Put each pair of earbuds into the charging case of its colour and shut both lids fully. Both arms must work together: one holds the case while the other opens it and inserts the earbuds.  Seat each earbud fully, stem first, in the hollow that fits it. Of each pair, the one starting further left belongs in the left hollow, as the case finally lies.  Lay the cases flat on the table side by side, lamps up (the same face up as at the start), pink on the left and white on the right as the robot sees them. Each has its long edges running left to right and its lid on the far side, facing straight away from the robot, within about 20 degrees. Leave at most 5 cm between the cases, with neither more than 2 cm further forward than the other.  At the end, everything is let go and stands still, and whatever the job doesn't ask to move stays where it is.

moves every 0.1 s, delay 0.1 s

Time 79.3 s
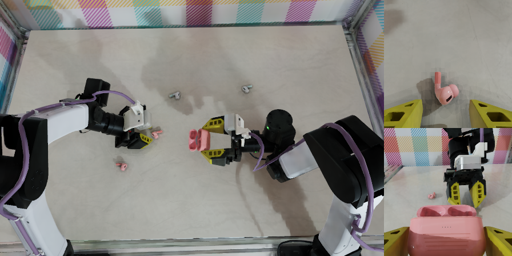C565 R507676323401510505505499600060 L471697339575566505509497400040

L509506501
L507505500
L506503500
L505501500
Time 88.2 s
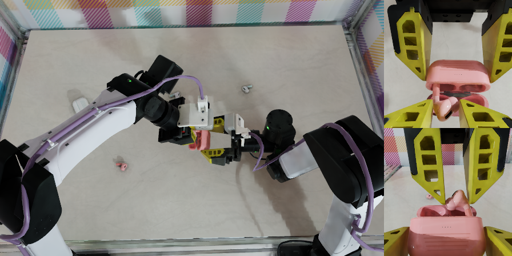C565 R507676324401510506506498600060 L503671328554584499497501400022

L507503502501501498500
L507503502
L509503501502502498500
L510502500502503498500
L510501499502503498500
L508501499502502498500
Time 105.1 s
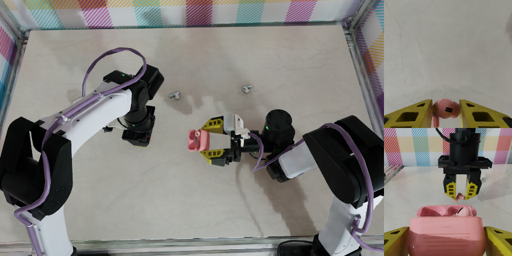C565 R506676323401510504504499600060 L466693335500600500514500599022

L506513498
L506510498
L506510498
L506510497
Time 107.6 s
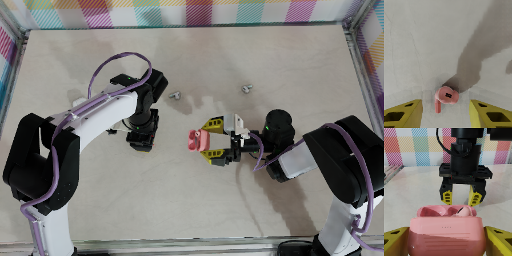C565 R506676323401510504504499600060 L468696335500600498513502599040

L498452499499516495500
L496456498499523494500
L495463497499527492500
L493468498499529491500
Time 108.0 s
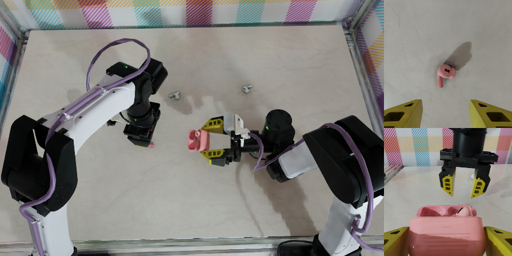C565 R506676323401510504504499600060 L469689335503600495526504596040

L494471498500530490500
L496472500502530490500
L498474501503530489500
L498474501503530488500
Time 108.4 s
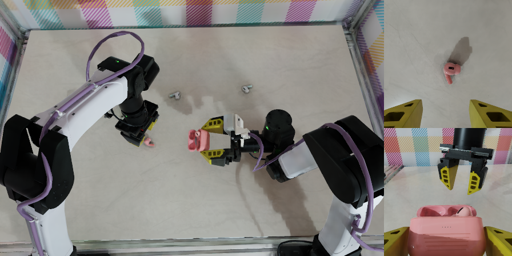C565 R506676323401510504504499600060 L467687334507599490547505588040

L498475503504530488500
L498476503505530487500
L498478503506531487500
L498479502506531487500
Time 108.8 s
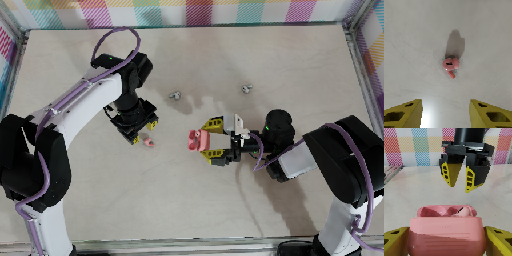C565 R506676323401510504504499600060 L467686334515598486571499571040

L498480502506530487500
L498481501506530486500
L498481502507529486500
L498482502507529485500
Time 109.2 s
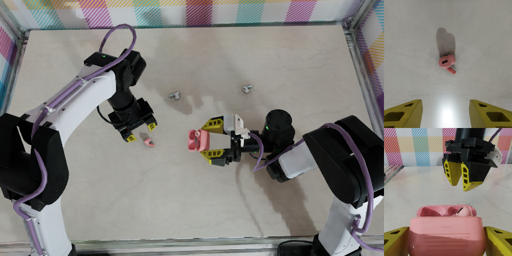C565 R506676323401510504504499600060 L467685334521596484586489549040

L499484501508529485500
L499485500508529485500
L499486500509529485500
L499488499509529485500
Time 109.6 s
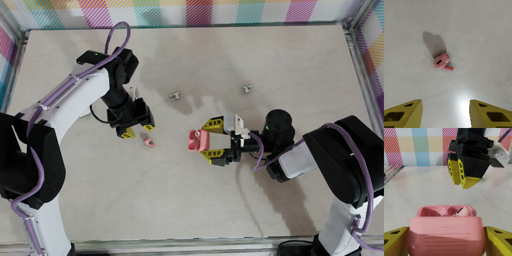C565 R506676323401510504504499600060 L466684335528594482594477526040

L499489499507522489500
L499489498505514492500
L500489498504508494500
L500490498503505495500
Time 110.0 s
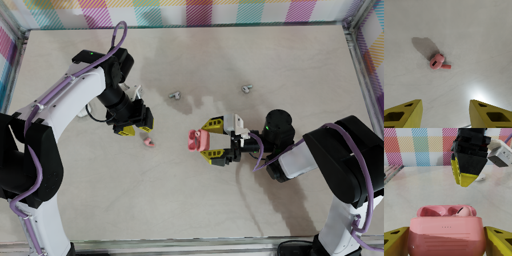C565 R506676323401510504504499600060 L466684335532593481595468507040

L499490499502504496500
L499489501503503496500
L499489501503502497500
L499489500502501498500
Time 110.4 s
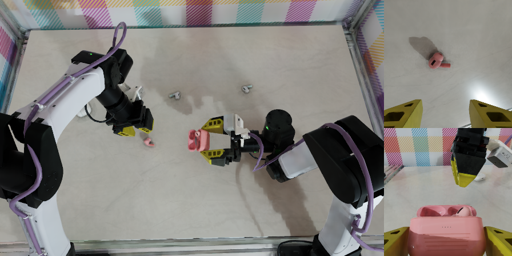C565 R506676323401510504504499600060 L466684335534592480594467504040

L500490500
L500492499
L500495500
L500498501
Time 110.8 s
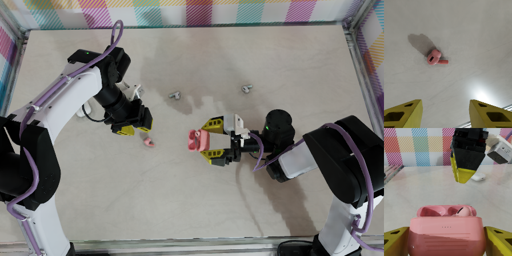C565 R506676323401510504504499600060 L466682335535592481594465502040

L500499502
L500499502
L500499502
L500499502
L501499502
L500500502
hold
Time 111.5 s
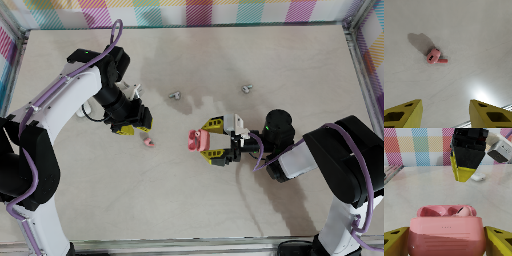C565 R506676323401510504504499600060 L466681335535592481594465502040

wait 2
L500501501503506497500
L499502501505513493500
L499502501507520490500
L500503500509523488500
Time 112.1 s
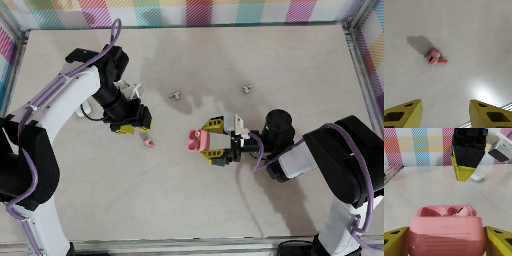C565 R506676323401510504504499600060 L466681335537591482593462497040

L501504499510525487500
L502505497510526487500
L502507497511526486500
L502508497511526486500
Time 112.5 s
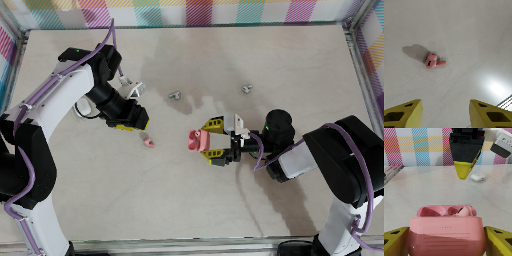C565 R506676323401510504504499600060 L465680336542589481585454474040

L502508497512526486500
L503508499514526485500
L503509498514525485500
L503509499515525485500
